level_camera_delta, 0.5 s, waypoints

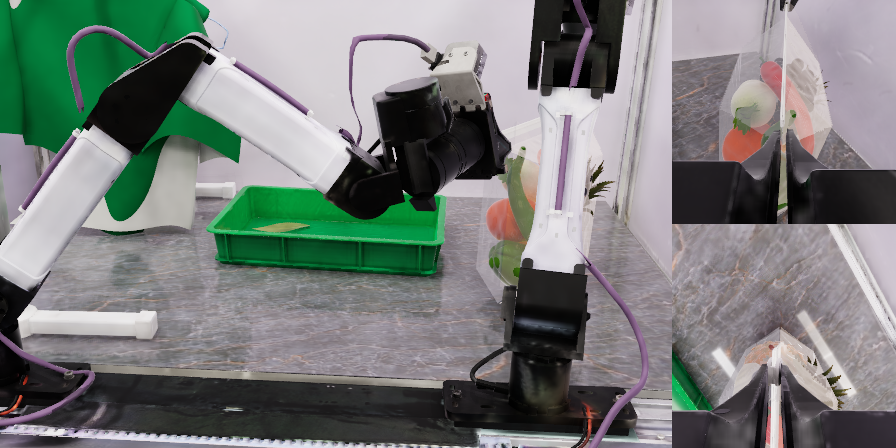R 369 222 1150, 34 82 46, 79 2 -62, 8. L 208 241 946, 58 -15 80, 78 -18 -60, 2. Camera 489, 0 35 94, 100 0 0

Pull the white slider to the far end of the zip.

R506500512503499499492 L501501500499500500498
